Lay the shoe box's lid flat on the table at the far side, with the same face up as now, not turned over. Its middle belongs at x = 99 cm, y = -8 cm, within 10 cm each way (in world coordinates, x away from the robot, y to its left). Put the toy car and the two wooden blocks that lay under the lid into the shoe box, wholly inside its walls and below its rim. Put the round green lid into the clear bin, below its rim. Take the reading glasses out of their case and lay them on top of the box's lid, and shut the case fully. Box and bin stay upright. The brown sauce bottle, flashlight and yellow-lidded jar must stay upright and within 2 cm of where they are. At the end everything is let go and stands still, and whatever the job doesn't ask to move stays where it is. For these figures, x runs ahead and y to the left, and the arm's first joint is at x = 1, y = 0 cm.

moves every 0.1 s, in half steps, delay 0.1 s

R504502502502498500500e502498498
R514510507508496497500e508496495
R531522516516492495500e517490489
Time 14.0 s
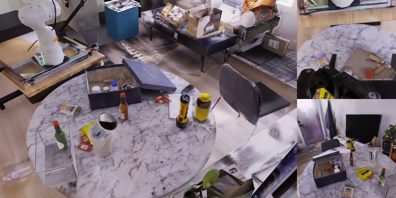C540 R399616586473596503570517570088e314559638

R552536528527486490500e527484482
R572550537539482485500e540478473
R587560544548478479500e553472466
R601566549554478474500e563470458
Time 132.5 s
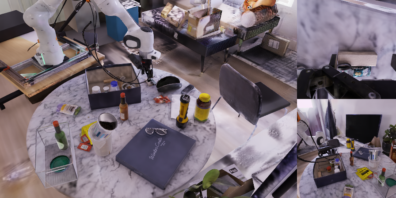C540 R498732576499600500457499590089e410591596

R526538498
R526536500
R524536500
R524536500
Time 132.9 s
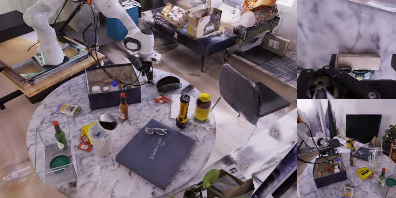C540 R498735576499600500457499590089e411594596

R524536500
R524532500
R524528500
R524522500
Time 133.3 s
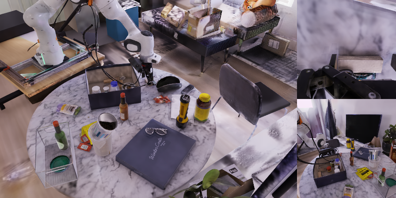C540 R498737576499600500457499590089e412595596

R522518500
R522518500
R522518500
R518516501
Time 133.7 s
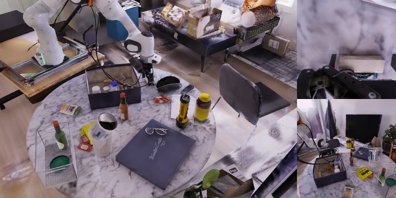C540 R499738576499600500457500590089e412596596

R514514501500502500460
R508508501500502500460
R504502500500502500460
R498498500500500500460
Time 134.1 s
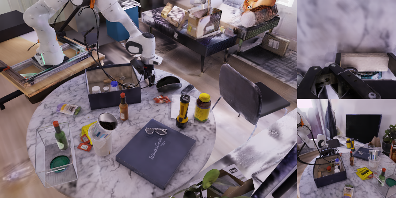C540 R502740576500600500458500591075e413599596

R496498502500500502460
R494498502500500502460
R494498502
R494498502
R494498502
R494498502
R494498502
R494498502
R494498502
R496498502
R496498500
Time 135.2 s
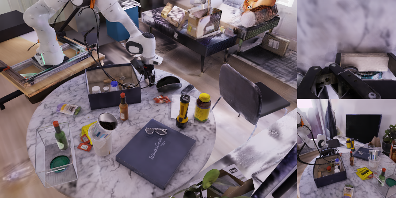C540 R501740576500600500458500591075e413599596

R496498500
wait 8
R484490495
R470484494
R472444494
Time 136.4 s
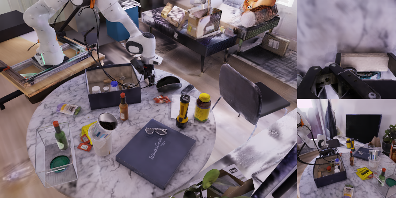C540 R500740577499600500458499591075e413597596

R480406495
R490364495
R492338497
R482330497500494498490
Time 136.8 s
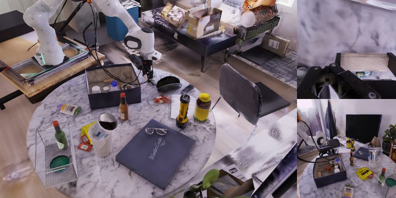C540 R499725576499600501459499591075e408588597

R474332496498488498490
R448368494498472498490
R428402491498458498490
R415444488498448500490
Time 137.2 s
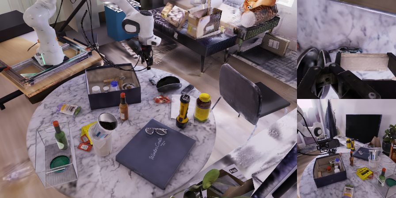C540 R495703576499600501451499587075e398575598

R411472486500442500490
R413488486500440498490
R419492488500440496490
R425492489499440492490
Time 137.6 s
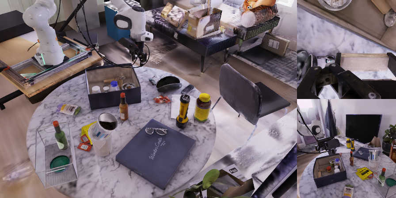C540 R481701575496600501430496572075e389567598

R427490489499438492490
R429488489499438490490
R431486489499438490490
R431484489499438490490
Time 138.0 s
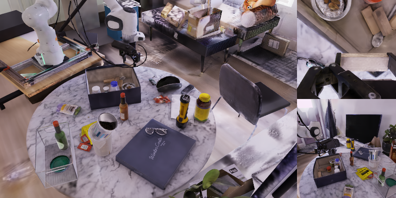C540 R469702574496600501413496549075e382563597

R431484487499438490490
R433494487499440490490
R433502485499440490490
R447530488497448492490
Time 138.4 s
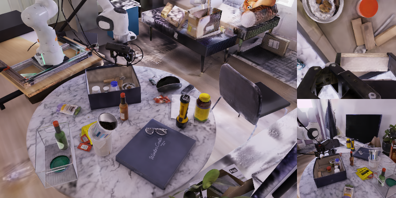C540 R457702573496600502403496523075e377559597

R463554489497458492490
R477566490497464492490
R497580492499474492490
R511588489499484492490
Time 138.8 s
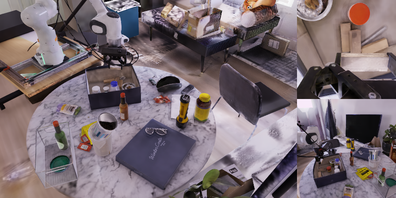C540 R448711572496600501400496507075e377560596

R523588490499488492490
R527578488499492492490
R529566486499492492490
R533554482499494492490
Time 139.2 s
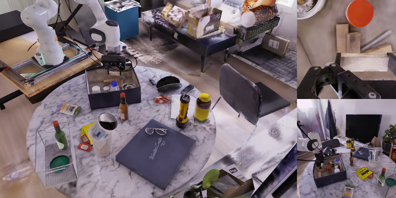C540 R447722574496600501400496504075e384564593

R535544480499494492490
R536536478499494492490
R536530478497494492490
R535524480497494492490
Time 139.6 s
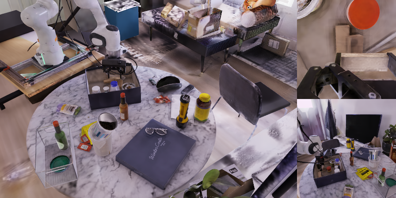C540 R447728573496600501400496504075e388568591

R533522480497496492490
R533522482499496492490
R533524484499496492490
R533522484499496492490
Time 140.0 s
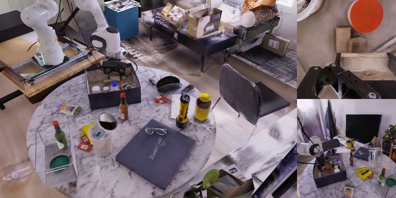C540 R447730573496600501400496504075e390569590

R533516484499496492490
R533512484497496492490
R531508484497496492514
R531508484497496492514
